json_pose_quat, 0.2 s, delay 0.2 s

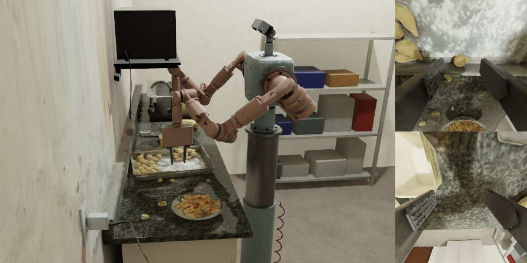R 418 -414 116, -2 -1 -100, -1 -100 1, 82. L 437 44 78, 0 0 -100, -99 -13 0, 55. Camera 516 1776 863, -9 -93 -34, -99 10 0
{"right": {"position": [0.418, -0.414, 0.116], "rotation": [0.006, 1.000, -0.003, -0.008], "gripper": 0.082}, "left": {"position": [0.437, 0.044, 0.078], "rotation": [0.002, -0.752, 0.659, 0.001], "gripper": 0.055}}

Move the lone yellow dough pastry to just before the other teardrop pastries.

{"right": {"rotation": [0.006, 1.000, -0.003, -0.007]}, "left": {"position": [0.437, 0.045, 0.055], "rotation": [-0.001, -0.752, 0.659, -0.001], "gripper": 0.054}}
